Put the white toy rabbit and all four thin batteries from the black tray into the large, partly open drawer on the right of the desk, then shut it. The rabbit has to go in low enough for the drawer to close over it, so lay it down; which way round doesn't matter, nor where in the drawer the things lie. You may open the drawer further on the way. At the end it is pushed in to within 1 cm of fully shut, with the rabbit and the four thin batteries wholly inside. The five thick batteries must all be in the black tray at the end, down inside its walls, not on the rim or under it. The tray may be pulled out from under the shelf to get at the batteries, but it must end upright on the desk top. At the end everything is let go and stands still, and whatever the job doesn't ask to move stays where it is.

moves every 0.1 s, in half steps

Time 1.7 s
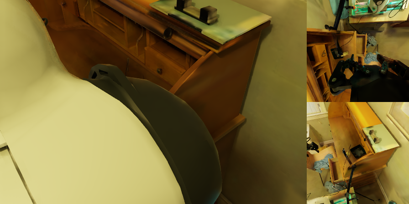C543 R423610369522597510425523438083e479543266

R500524507498490501500
R501546512496478501500
R502590526494458502500
R505624536491442504500
R507650542489430506500
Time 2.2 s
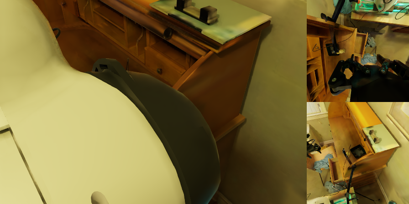C543 R423622373518598510437519424083e479542268

R507662542488424504500
R505664544490420503500
R503662543491418504500
R501660542491418504500
R501660544491420504500
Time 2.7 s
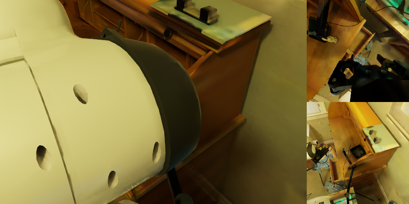C543 R424652380510599509479511403083e476540281

R501660544490420503500
R501660547490420503500
R498662547488420504500
R496662548488420504500
R496662548488420504500
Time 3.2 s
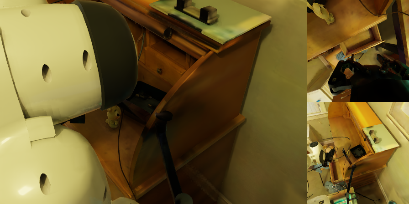C543 R426681386503600504528503404083e462542301

R496660548490420503500
R495664549492432503500
R495668549496444501500
R493680543498464501500
R493690538500478500500
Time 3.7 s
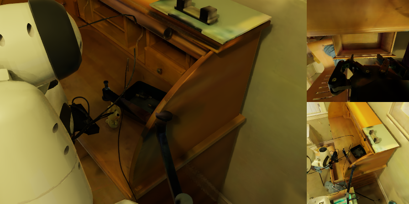C543 R426710391501600500560500420083e444553324

R486674525500490500500
R479656516
R459604499
R444560485
R421522465
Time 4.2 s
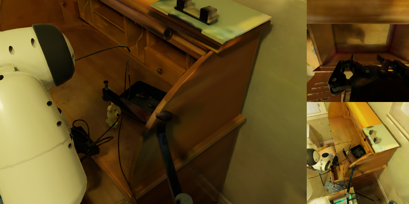C543 R422734389502600498563498423083e435570340

R403498448
R387490430
R371488409
R374488407
R384486410
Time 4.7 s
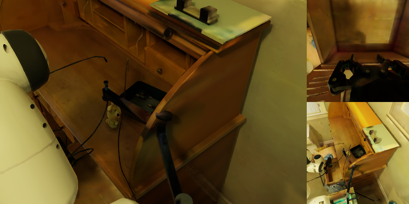C543 R404735378502600499563498422083e426570334

R424466439
R460446470
R498400504
R523360528
R551350551512502486500
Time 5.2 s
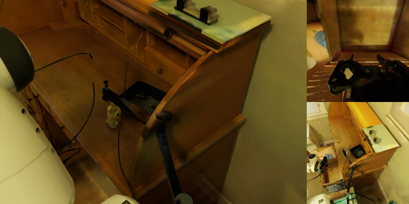C543 R398726377501600501564500423083e424565326

R568354564524502472500
R580382573535502456500
R580410573541502449500
R580432580545502443500
R586444593548502441500
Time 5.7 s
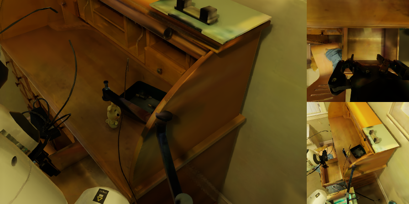C543 R413706392528593522564499423083e422558310

R589448611551502439500
R589446628555502436500
R588442636558500434500
R586438640559500433500
R582436638559498433500
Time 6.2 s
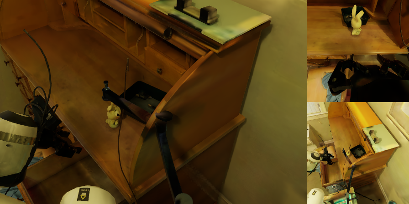C543 R430697411558568545562499422083e403573300

R581434637558498431500
R565440619551496441500
R552446601544496449500
R527458569532496466500
R510466543522496479500
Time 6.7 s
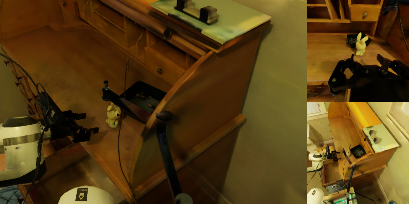C543 R442691428573536558562498422083e390597297

R497474522513498488500
R493476510510498493500
R494476505506500495500
R494478502506500498500
R496484501
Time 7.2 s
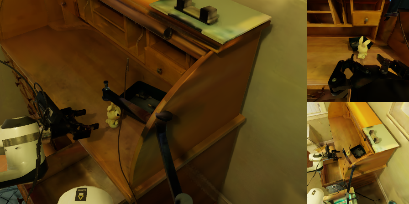C543 R442689431574531560563499423083e389601296

R497492500
hold
hold
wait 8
R524512515
R544522532
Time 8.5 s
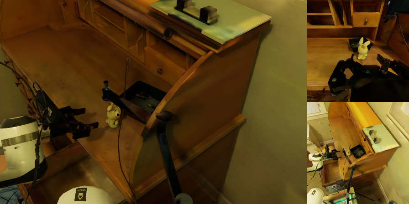C543 R442688431574530560563500422083e389602297

R575536556
R595548579
R595554586
R587554585
R553542563
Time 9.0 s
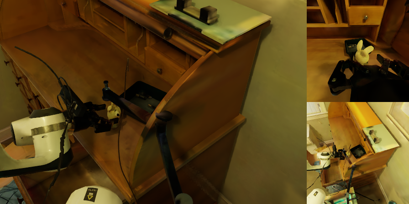C543 R460693441575532558561500421083e391606310

R520532540500494497500
R496524521500494497500
R484518512502494499500
R486516508
R492512506
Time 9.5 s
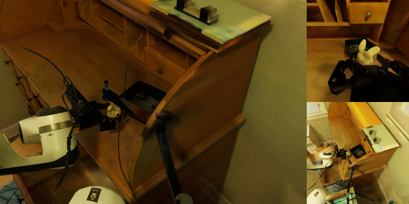C543 R461695445575531559562500421083e391610314

R496512505
R500508503
R498506501
R500502500
hold
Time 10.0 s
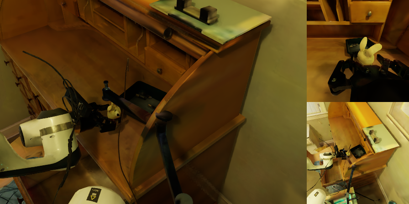C543 R461697445574530560563500422083e391613314

hold
R500496500
R500496500
R500496500
R500496500
R500496500
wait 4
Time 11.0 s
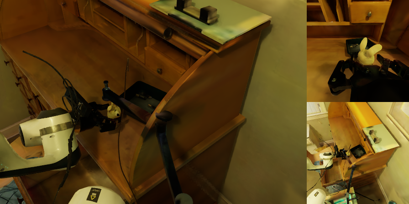C543 R461696445574530560563500422083e391613314

R499500496497500500460
R499500496497500500460
R499500496497500500460
R498500494497500500460
R498500494497500500460
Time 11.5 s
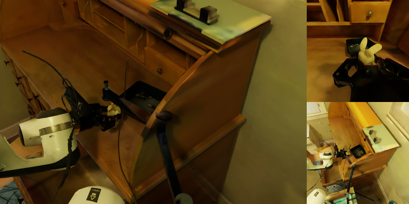C543 R460696445574530560563500422048e391612314

R498500494497500500460
R498502491499500498460
R498502491499500498460
R490482480492500506460
R483464470488500514490
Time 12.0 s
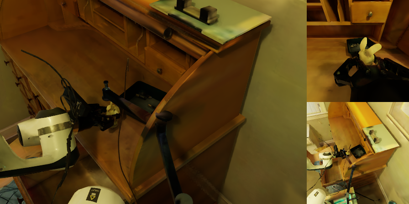C543 R459695445573531560564500423045e391609313

R463462428476502528490
R446468388466502541490
R434490347457502550490
R427508320453502553490
R426522305451500555490
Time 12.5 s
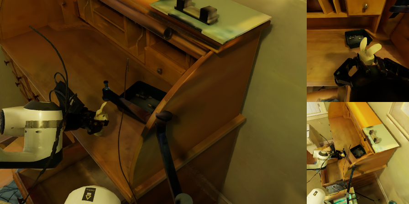C543 R449691428564556553563501422045e399583307

R423532302449500556490
R422534303451498557490
R420530307452498556490
R419528313453498558490
R419528316453498558490
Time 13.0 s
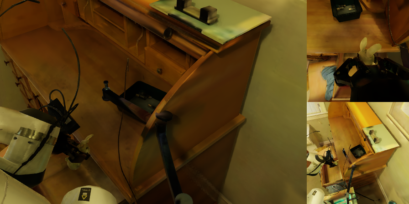C543 R435698395542584534563500422045e421556304

R425550331451500562490
R432572351450500563490
R456606395453502561490
R476634435458502557490
R491666464463502551490e571596717
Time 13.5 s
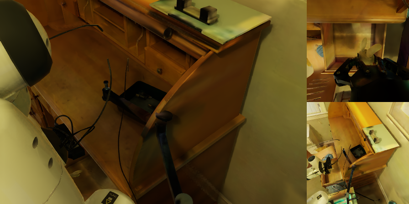C543 R425711372513599509563499423045e439551315

R495700474465502549490e585640752
R493716480470502540490e567664751
R485726486477502535490e549686741
R474708492482504529490e536682706
R469678496487506520490
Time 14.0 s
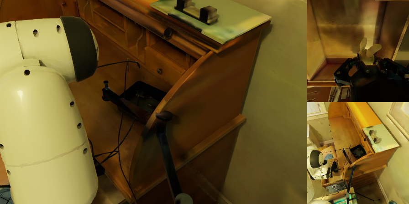C543 R428736369497600497564499423045e446566341

R472620499493504510490
R470568503496502505490
R474532502
R482516503
R491512502
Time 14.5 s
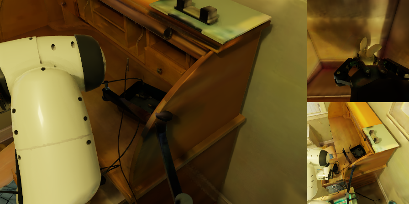C543 R425746370494600495564500423045e446578351

R494512499
R495512496
R496512495
R498510497
R500506500
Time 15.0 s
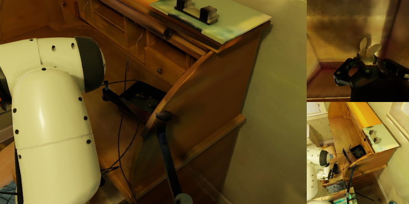C543 R425747369494600494563500422045e446579352

hold
hold
hold
hold
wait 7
R499496498500500500528
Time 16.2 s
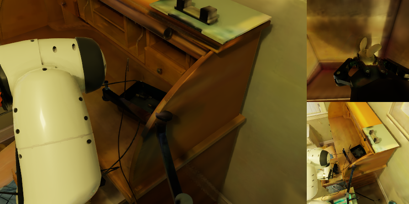C543 R425748369494600495563500422045e446579352

R499494498500500500528
R499492498500500500528
R499490498500500500521
R500462497500500500512
R502436496
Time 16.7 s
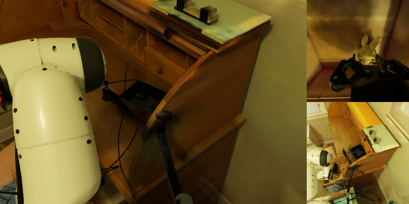C543 R424746370493600495563501423073e446577350

R503384498501508494500
R506342495500516490500
R508308497503532480500
R504288495505544471500
R505286506508554464500
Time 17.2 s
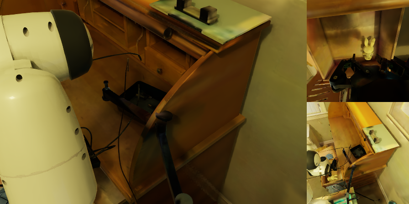C543 R426722375502600498552497415073e446558332

R500292513511562462500e540386311
R510322550513568460500
R532354589513570458500
R553406640513570458500
R563448673513566458500
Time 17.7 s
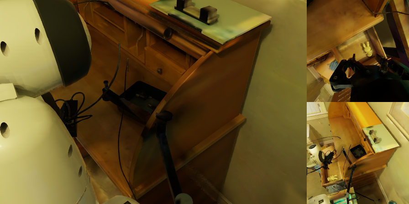C543 R427692386522597499515495401073e450546312

R570482688513562455500
R574504695511558452500
R583514696510558450500
R588516696510560450500
R598514692511560452500
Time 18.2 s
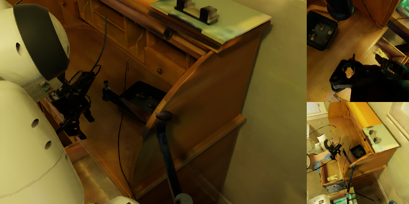C543 R442689417543590492479501402073e439559329

R602512688511562452500
R608508679512560453500
R609508674512558453500
R592508648511548459500
R572508626511540464500
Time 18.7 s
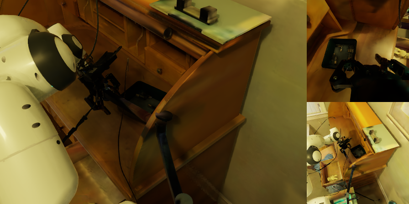C543 R462689444556580479449514415073e434583349

R540508585507526472500
R513506553506516481500
R496502531504508485500
R490496517503506488500
R493492510504506489500
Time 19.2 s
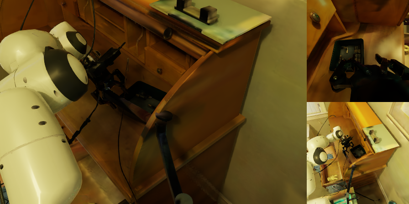C543 R465691452560576475444518419073e436597356

R499492508504506489500
R502496506504504492500
R502498503502502493500
hold
hold
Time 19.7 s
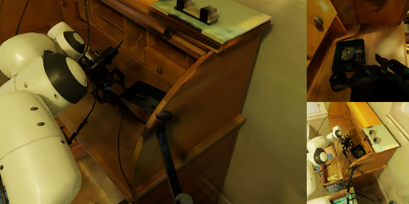C543 R465690453562574475443522421073e435599357

hold
hold
hold
hold
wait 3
R505518496500500503461
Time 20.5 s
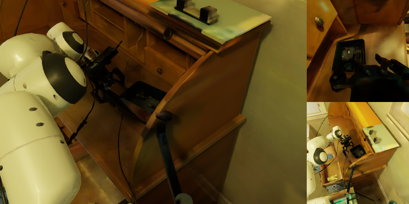C543 R465690453563574476443522421071e435600357

R512536496500500503461
R521558494500502503464
R528576497501500502474
R530582503501500502483
R528582504503500500493
